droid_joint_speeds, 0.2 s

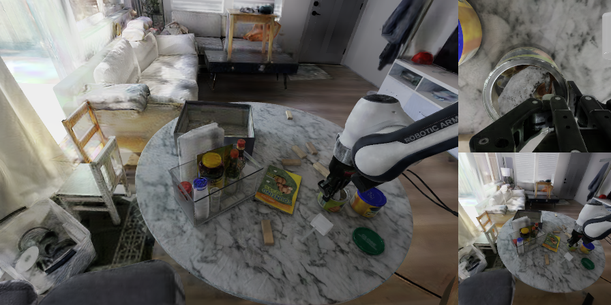R joints -14 18 4 -131 -1 150 4, 523 -91 55, -2 0 -100, 23 97 0, 12. Camera 396 480 596, 56 -53 -63, -64 -77 7

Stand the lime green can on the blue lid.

[-0.01, -0.01, 0.01, 0.00, 0.01, -0.01, -0.02, 1.00]
